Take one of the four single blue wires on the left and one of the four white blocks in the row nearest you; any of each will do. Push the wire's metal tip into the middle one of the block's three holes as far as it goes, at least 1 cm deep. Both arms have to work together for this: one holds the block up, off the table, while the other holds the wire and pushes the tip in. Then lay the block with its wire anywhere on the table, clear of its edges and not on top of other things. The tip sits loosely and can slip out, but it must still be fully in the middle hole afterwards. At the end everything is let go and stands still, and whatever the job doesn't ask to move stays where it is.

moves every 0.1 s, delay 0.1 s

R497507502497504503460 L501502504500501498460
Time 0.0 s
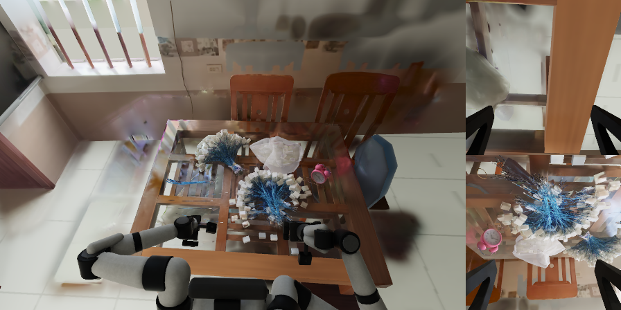C549 R562726353497583555400496501089e601722267 L456773363500600502499501400089e399688310

R495514505494508505460 L501504508500501496460
R492522507491511508472 L500506512500501494460
R490525508490512509492 L501508513500501493464
R490526508490513509500 L500509513499500493479e501498502
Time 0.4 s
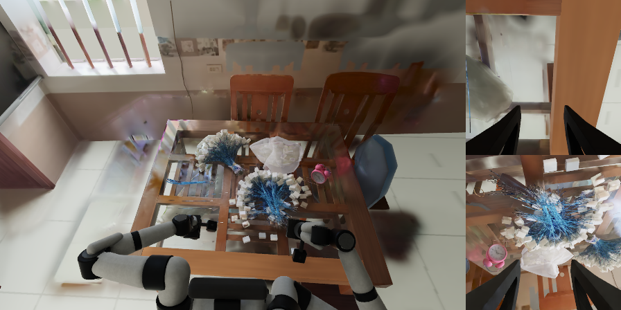C549 R560733356495588547403485517045e602722268 L458775367508600500495501400026e399689310

R489525507490512509500 L499509513499500493493e502498503
R489525507490512509500 L501506517501502493500
R490525508489513509500 L504504518502502492500
R489526507489513509500 L503508514500501493500
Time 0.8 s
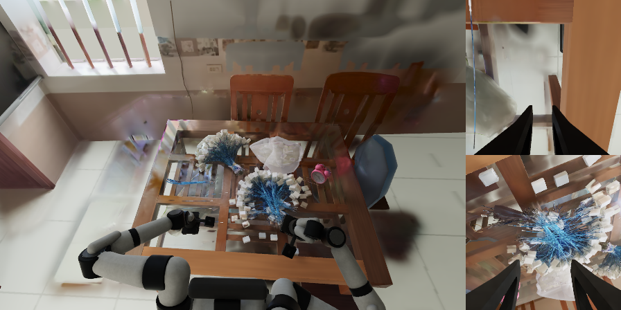C549 R556743359490593535411476538045e603721269 L458778372518598499494500400017e399690311

R489526507490512509500 L502510512499501493500
R489526507490512509500 L504508514499502492500
R489525508490512509500 L503508513499502492500
R489524508490512509500 L503509512499501492500
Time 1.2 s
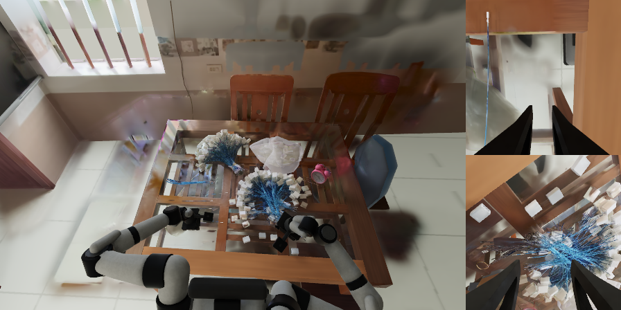C549 R552753362481595523424471558045e604719273 L459781378528596497491500400017e399693313

R490524509490513509500 L503509511499501492500
R490524509489513509500 L503509512499502493500
R489524508489513509500 L503509512499502493500
R489524508490513510500e504496518 L504508512499502492500
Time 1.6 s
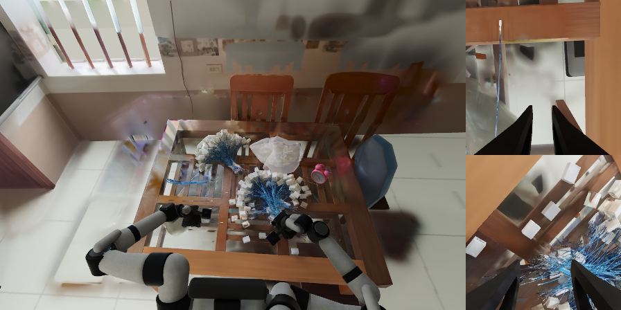C549 R548763366472595514440472575045e605717279 L460784383538592496489500401017e400698315

R490524508490513510500 L504508512498502492500
R490520510491513509500 L504509512498501492500
R489516513492512509500 L505509512499501492500
R491523510490513509500 L504509511499502492500
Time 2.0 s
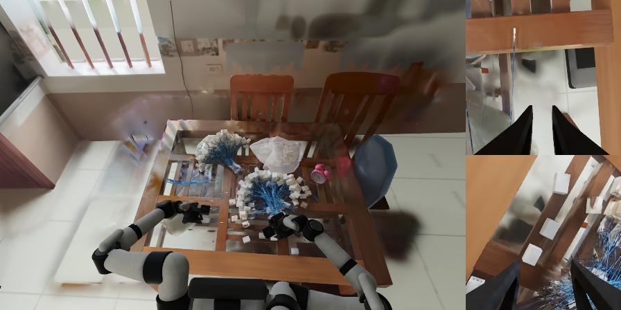C549 R544773369459591507461476589045e606713286 L461787388548587493487499401017e402704318

R490523509490513509500e502475532 L503509512499502492500
R490524508489513509500e500469537 L504508513499502492500
R489517513491513509500e495467540 L505509512499502492500
R491509520495511507500 L505508511499501493500
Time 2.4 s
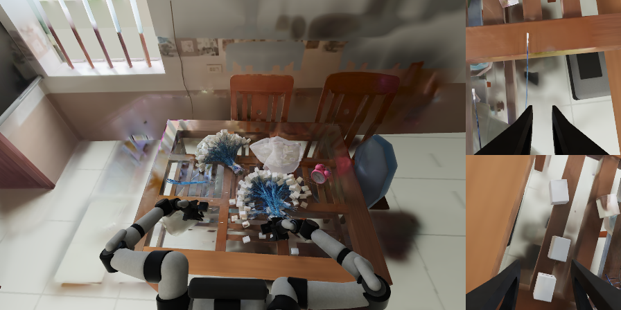C549 R540784370448585501480486597045e607708296 L462790393556583491484500401017e404710321

R494516510493509506500 L504507509499501494500
R493518502492507505500 L504505507499501495500
R495510501496503503500e492486520 L502503504499500497500
R495504504498502503500e492483520 L502503503500500498500
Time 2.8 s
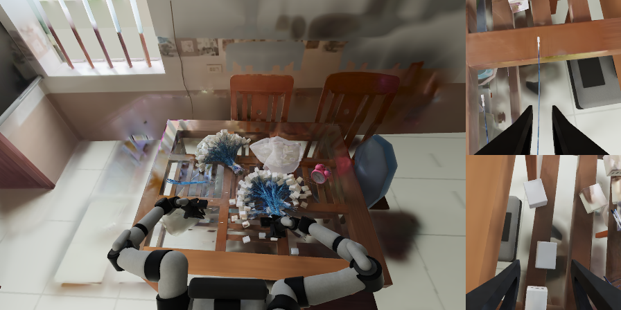C549 R538790374441581501495495600045e603701307 L463793397561578489483499402017e407716323

R496503505498503502500 L501502504500501497500
R496503507499504502500 L501502504
R497504504498503503500e492491514 L501503503500500498500
R496504502498502503500e491488517 L501502503
